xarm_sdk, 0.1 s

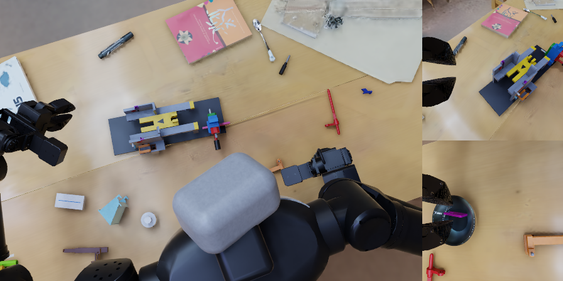R 103 -350 57, -3 -22 -98, 100 -6 -1, 23. L 465 270 265, 22 -45 -87, -55 68 -49, 18. Camera 96 24 1403, 15 -6 -99, -35 -94 0
right.set_servo_cartesian([103.4, -349.6, 57.5, -179.2, 12.7, 86.6])
right.set_gripper_position(215)
left.set_servo_cartesian([465.3, 269.9, 264.6, -150.8, -5.7, -144.0])
left.set_gripper_position(168)

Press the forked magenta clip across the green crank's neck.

right.set_servo_cartesian([103.5, -349.1, 57.7, -179.0, 12.6, 86.5])
right.set_gripper_position(221)
left.set_servo_cartesian([465.2, 269.9, 264.6, -150.8, -5.7, -144.0])
left.set_gripper_position(180)
